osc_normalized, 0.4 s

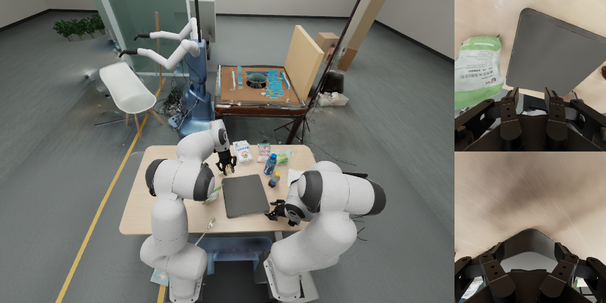R 293 -233 33, 37 52 -77, -81 58 0, 75. L 466 23 202, -49 -25 -83, 44 -90 0, 40. Camera -108 70 1106, 63 -3 -78, -2 -100 3

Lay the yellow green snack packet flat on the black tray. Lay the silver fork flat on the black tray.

[0.000, 0.000, 0.000, 0.000, 0.000, 0.000, -0.76, -0.334, -0.024, 0.132, 0.005, -0.027, -0.301, 0.06]
